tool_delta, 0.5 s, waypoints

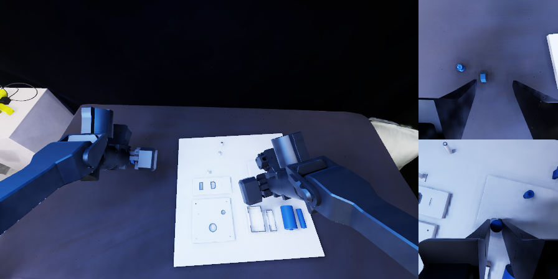R 157 497 180, -12 92 38, 96 1 29, 13. L -241 485 253, 0 89 46, 100 3 -6, 52. Camera 548, -1 84 55, 100 1 0

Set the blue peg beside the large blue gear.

R517523460498500505487 L500500500500500500499
